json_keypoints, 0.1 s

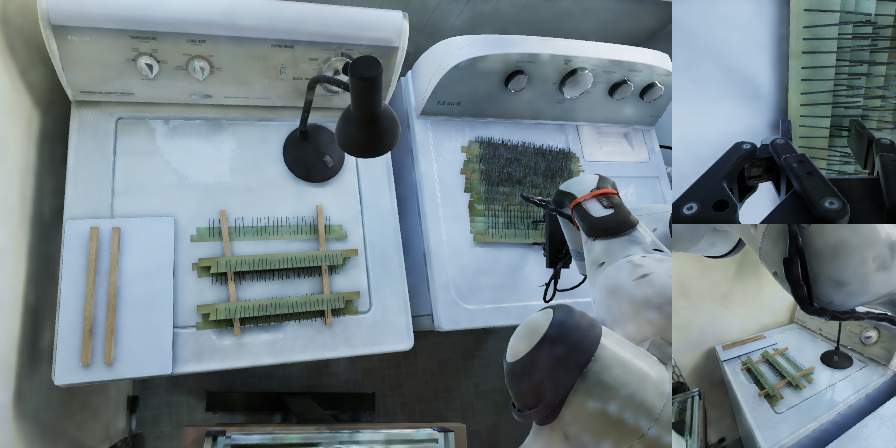R 530 -447 21, 21 1 -98, 98 4 21, 48. Camera 278 222 875, 26 -20 -95, 2 -98 21
{"arm": {"points": [505.5, -448.0, 138.8, 497.2, -448.6, 14.5, 563.2, -445.7, 28.3]}}

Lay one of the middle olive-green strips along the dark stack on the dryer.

{"arm": {"points": [505.9, -448.0, 139.1, 513.9, -447.6, 18.2, 546.4, -446.2, 24.9]}}
